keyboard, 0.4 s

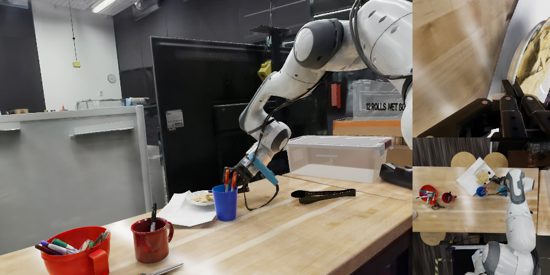R 41 317 971, -74 64 -20, -63 -76 -15, 4. Camera 350, -1 11 99, 100 7 0

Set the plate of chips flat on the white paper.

> f1 z12
